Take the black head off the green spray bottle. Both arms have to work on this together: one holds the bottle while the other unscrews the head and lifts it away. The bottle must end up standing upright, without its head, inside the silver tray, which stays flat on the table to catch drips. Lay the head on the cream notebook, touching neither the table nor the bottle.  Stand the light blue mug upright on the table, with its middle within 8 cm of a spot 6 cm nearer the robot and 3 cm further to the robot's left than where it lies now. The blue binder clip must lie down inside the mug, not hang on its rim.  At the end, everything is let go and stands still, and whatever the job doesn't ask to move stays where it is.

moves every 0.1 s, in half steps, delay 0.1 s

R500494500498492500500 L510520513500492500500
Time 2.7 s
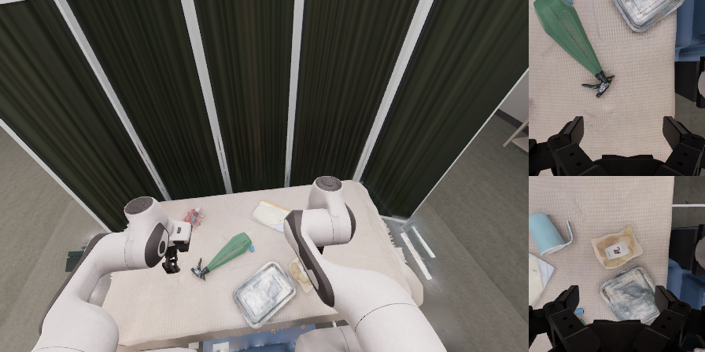C547 R534698349498600500510500400085e546615230 L412700335501600500507500400085e421615219

R500488500498482500500 L519540525500486500500
R500480500496478499500 L528560536500482500500
R500480500496478499500 L527560538500482500500
R500484500496480499500 L526550536500484500500
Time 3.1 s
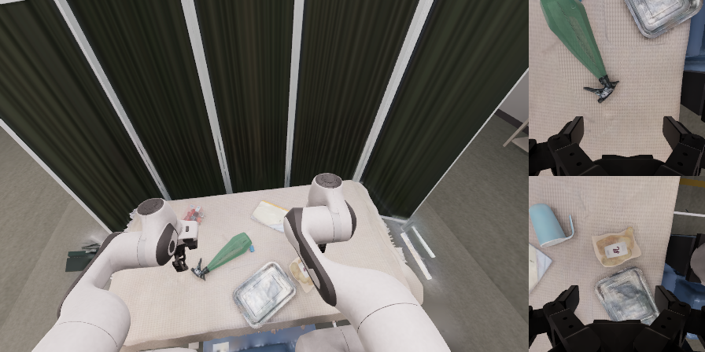C547 R533695348499600498525499403085e547615231 L417710341501600500519500402085e422612227

R500484500498480502500 L526550536500482500500
R500484500496478501500 L525552538500480502500
R500482500496478499500 L527556538500480502500
R500490500498488500500 L517534524500488500500
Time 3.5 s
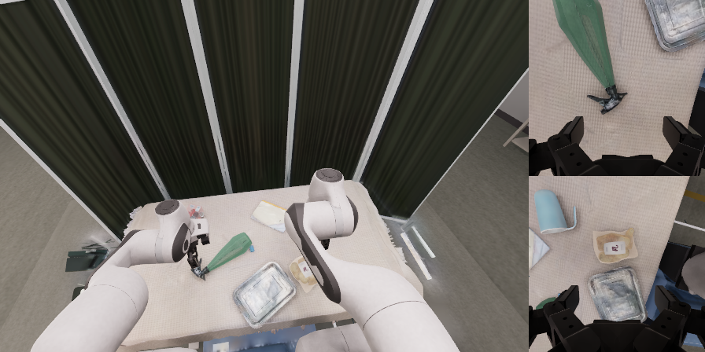C547 R533692348499600496540497408085e549615232 L423721348500600499533499405085e422609239

R500494500498492500468 L515534524500488500500
R502494498498490500468 L519540529500484500500
R500488500498486500471 L531562538500482500500
R500492502498492500481 L521542527500488500500
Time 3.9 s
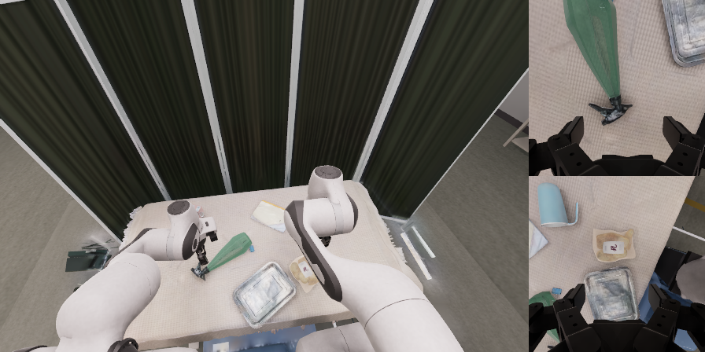C547 R533690348499600496547497412062e550615232 L427731353500600499543499410085e422607250

R502498500498498500491 L513532526502488500500
L517536528502484502500
L529560538500482502500
L519544527498488500500
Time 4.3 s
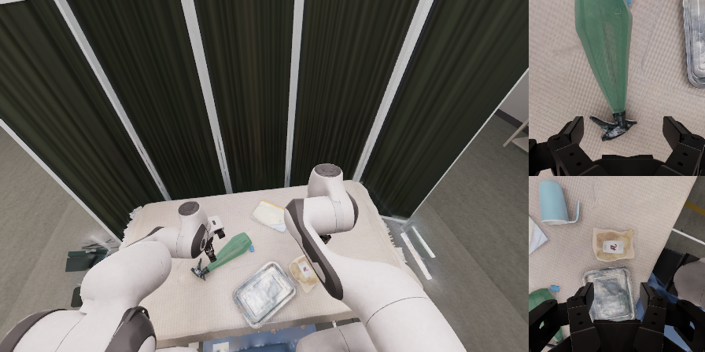C547 R533690348499600495548496412053e550614233 L432740359500600500552500415085e422608262

L509536523500490500500
L510544519502488500500
L521568525500488502500
L517572522500490500500
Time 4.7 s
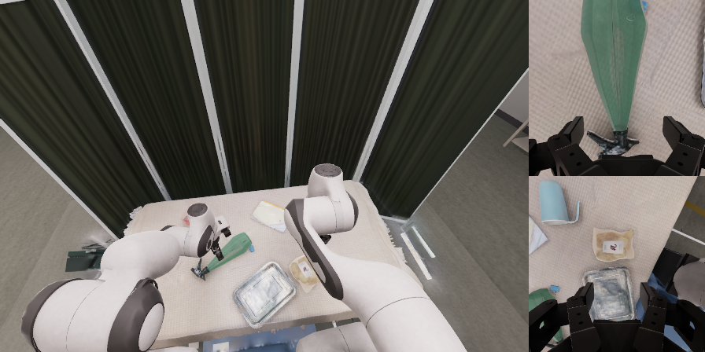C547 R533690348499600495548496412053e550614233 L435750363500600500559500419085e421610275

L506554517
L501542508502496500500
L501538504
L503522504
